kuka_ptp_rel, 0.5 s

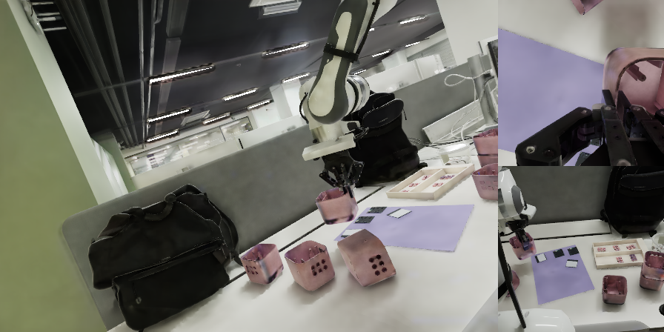R joints 7 13 9 -130 -4 144 71, 520 149 166, 1 0 -100, 79 61 1, 4. Camera -83 600 399, 95 -30 -7, -31 -88 -36

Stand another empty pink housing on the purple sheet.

PTP_REL {A1 -3.96, A2 -3.70, A3 -2.09, A4 -6.34, A5 1.87, A6 2.42, A7 -9.53}
GRIP(0.0)
